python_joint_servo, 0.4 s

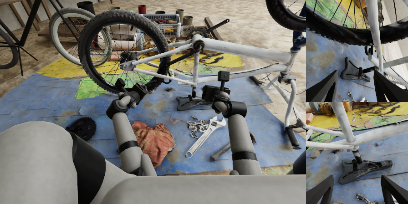R joints 9 3 5 -112 9 37 -2, 633 -224 286, 92 1 -40, -5 -99 -14, 64. L joints 8 -21 16 -103 32 48 -4, 646 118 274, 88 -33 -35, 11 -57 82, 49. Torso joints 49. Base. Camera 63 58 786, 70 1 -72, 0 -100 -1
right.servo_j([0.160, 0.051, 0.090, -1.954, 0.150, 0.639, -0.029])
right.gripper.move(0.064)
left.servo_j([0.148, -0.366, 0.271, -1.802, 0.552, 0.844, -0.063])
left.gripper.move(0.049)
torso.move(0.049)
base.move(0.000, 0.000, 0.000)

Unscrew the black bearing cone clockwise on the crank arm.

right.servo_j([0.146, -0.010, 0.090, -1.971, 0.180, 0.596, -0.028])
right.gripper.move(0.066)
left.servo_j([0.175, -0.523, 0.300, -1.768, 0.660, 0.831, -0.062])
base.move(0.000, 0.000, -0.001)
